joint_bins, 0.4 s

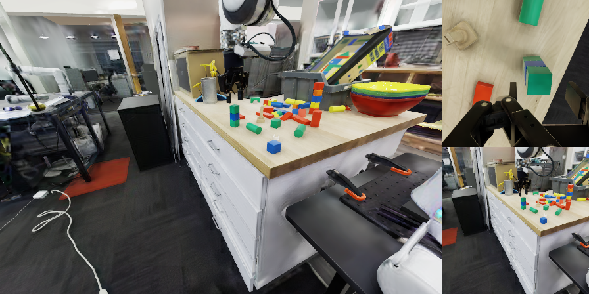R joints 7 15 16 -114 -5 130 8, 558 225 113, 1 -1 -100, -27 96 -1, 57. Camera -9 534 249, 81 -34 -47, -41 -91 -6

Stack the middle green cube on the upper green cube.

129 128 127 128 128 128 128 165
